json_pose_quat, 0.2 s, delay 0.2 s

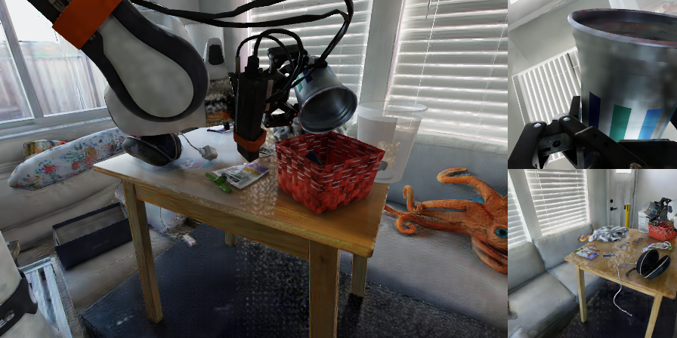R 535 -135 174, 91 -41 6, 22 35 -91, 83. Camera 102 -429 226, 62 68 -39, 73 -68 -2
{"arm": {"position": [0.535, -0.135, 0.174], "rotation": [0.516, -0.240, 0.641, -0.515], "gripper": 0.083}}

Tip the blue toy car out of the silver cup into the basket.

{"arm": {"position": [0.528, -0.134, 0.179], "rotation": [0.525, -0.233, 0.636, -0.516]}}
